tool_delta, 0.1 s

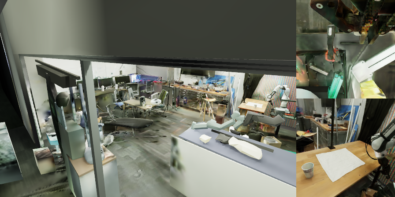R 3563 1439 4067, 43 81 -40, 68 0 73, 8. Camera 1471, 0 29 96, 100 0 0

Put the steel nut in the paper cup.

R499500498500500500492
